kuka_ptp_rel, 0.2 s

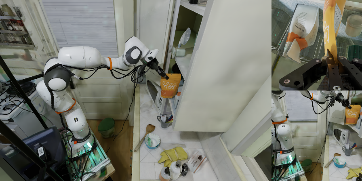R joints -3 -14 -9 -114 -45 135 43, 595 -227 538, 47 -59 -66, 61 75 -24, 3. Camera -10 -688 1025, 46 62 -63, 80 -60 0

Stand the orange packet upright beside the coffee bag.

PTP_REL {A1 -0.08, A2 3.57, A3 -1.21, A4 3.36, A5 1.51, A6 1.04, A7 -1.51}
GRIP(0.0)
